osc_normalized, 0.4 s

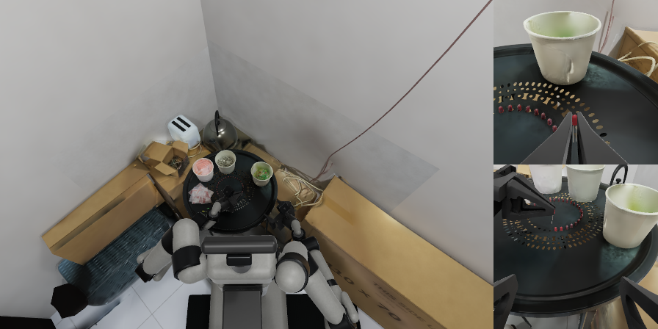R 309 -122 89, 67 66 -34, 70 -71 1, 89. L 398 28 61, 62 -73 -28, -76 -65 2, 4. Camera -172 -37 1305, 51 3 -86, 1 -100 -2

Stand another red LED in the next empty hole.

[0.000, 0.000, 0.000, 0.000, 0.000, 0.000, -1.00, 0.006, 0.031, -0.050, 0.000, -0.004, 0.001, 0.95]
